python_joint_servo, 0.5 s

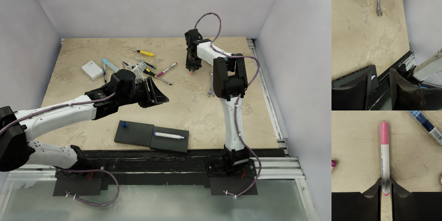R joints 15 134 108 -35 12 21, 524 -184 18, 49 -8 -87, -16 -99 0, 12. L joints -49 74 47 0 7 -55, 222 -28 185, 48 -75 -46, -22 -61 76, 33. Camera -186 -36 830, 49 -1 -87, -1 -100 0
right.servo_j([0.261, 2.343, 1.883, -0.603, 0.214, 0.371])
right.gripper.move(0.012)
left.servo_j([-0.863, 1.295, 0.824, -0.001, 0.128, -0.954])
left.gripper.move(0.033)

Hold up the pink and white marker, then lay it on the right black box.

right.servo_j([0.271, 2.244, 1.924, -0.711, 0.204, 0.389])
right.gripper.move(0.000)
left.servo_j([-0.819, 1.388, 0.869, 0.064, 0.243, -0.925])
left.gripper.move(0.034)
